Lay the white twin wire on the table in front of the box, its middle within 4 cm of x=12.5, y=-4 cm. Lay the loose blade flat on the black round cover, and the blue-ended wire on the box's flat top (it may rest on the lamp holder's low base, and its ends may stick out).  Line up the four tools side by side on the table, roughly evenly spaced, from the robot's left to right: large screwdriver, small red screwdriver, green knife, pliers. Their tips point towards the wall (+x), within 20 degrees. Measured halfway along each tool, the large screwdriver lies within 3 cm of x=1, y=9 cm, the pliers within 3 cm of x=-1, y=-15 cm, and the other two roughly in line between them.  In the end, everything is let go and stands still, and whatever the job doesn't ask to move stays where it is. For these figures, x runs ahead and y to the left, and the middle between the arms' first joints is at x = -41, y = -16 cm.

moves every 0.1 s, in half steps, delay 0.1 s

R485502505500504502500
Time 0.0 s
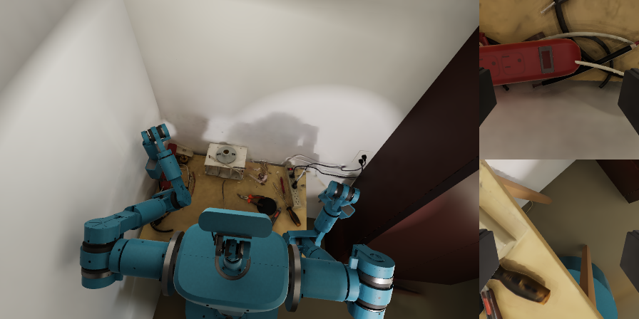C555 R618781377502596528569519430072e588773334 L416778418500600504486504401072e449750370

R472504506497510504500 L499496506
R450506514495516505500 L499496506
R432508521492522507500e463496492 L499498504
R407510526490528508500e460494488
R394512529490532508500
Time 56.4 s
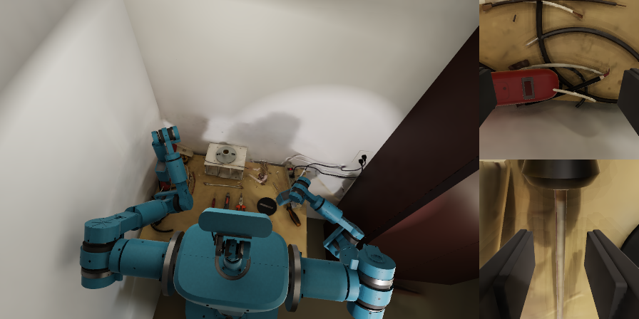C555 R576811397493598516408500460029e633763338 L427775412500600499493499400072e451751367

R498512498
R500504498500500500471
R500502500500500500471
R500500500500500500483
hold
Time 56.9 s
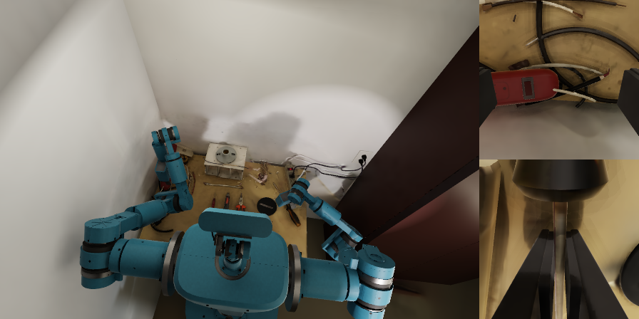C555 R576813397493598516408500460005e631765337 L427775412500600499493499400072e451751367

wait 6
R500486500
R500470500
R488452498500502502496
R475440495501504504496
R434448492502510511496
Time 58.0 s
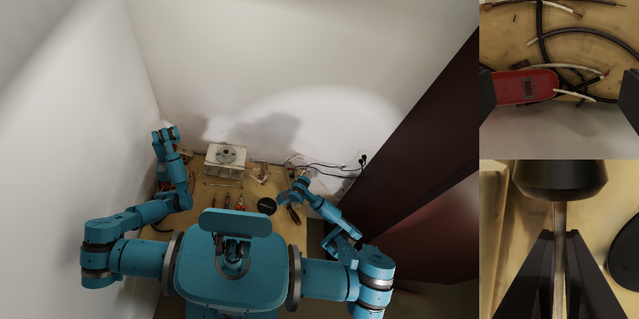C555 R574805395492598516408499461005e627765339 L427775412500600499493499400072e451751367

R400462487501516516496e417522505
R379474485500516518496e397530495
R366484484499516522496
R365490492500512520496
R366494497500508518496
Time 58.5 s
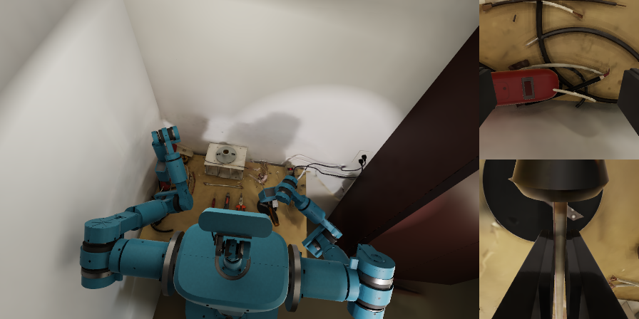C555 R543798393478596519405483476005e607767340 L427775412500600499493499400072e451751367

R367496503500506518496
R367498509500502518496e417496495
R369500512501502516496
R367502511501504516496
R367506511498508518496
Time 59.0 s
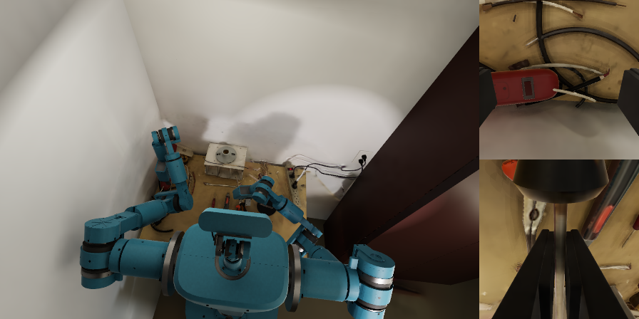C555 R511798396465591521407469479005e588766340 L427775412500600499493499400072e451751367

R369510510496512520496
R371514504494518521496e441480498
R369516499491522523496e468464526
R384520500490520518496
R397524503490520516496
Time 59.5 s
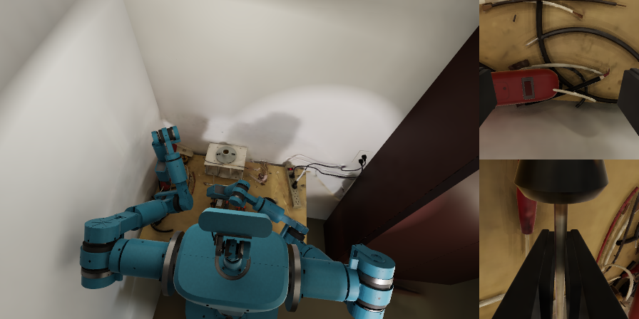C555 R473802397450584522414449499005e573758343 L427775412500600499493499400072e451751367

R417530505493516513496
R441540508497510505496e487426554
R465538511e487434544
R487532514
R492520507
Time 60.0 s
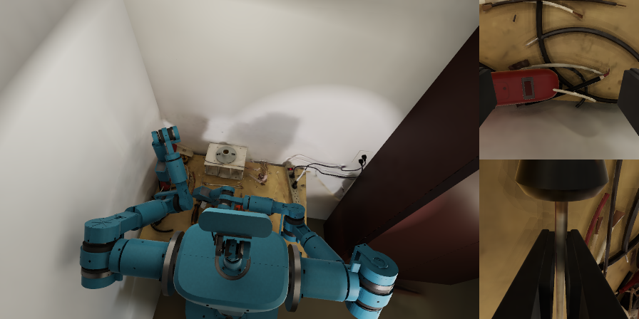C555 R458811398446581523419443509005e570744353 L427775412500600499493499400072e451751367

R499510506
R499504504500500500514
R500502502500500500511
hold
hold
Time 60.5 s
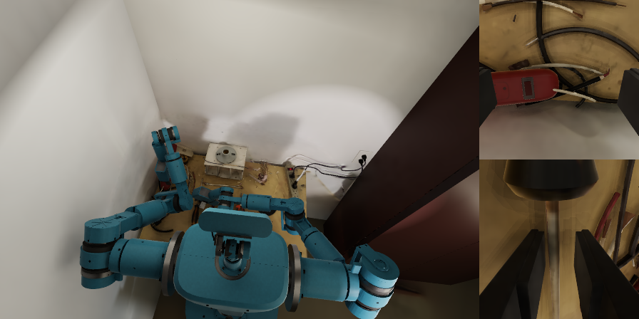C555 R457813399446581523418443509017e569740355 L427775412500600499493499400072e451751367

hold
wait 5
R507490497
R513480495
R524464491
R531454486498500498500e539512508
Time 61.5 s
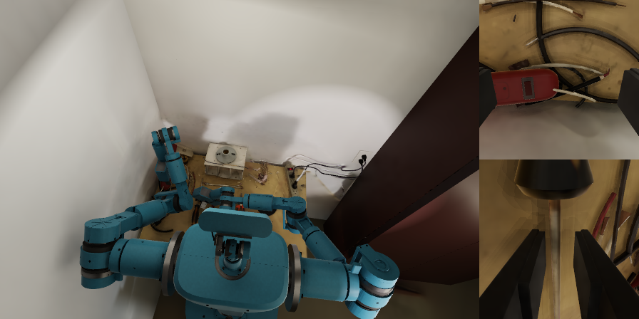C555 R460810398446581523418443509016e571739357 L427775412500600499493499400072e451751367

R543440480496500491540e531504508
R545430469492500488540
R552420468493500482540
R556418465492500478528e497474514
R550426467492500480513e487488501
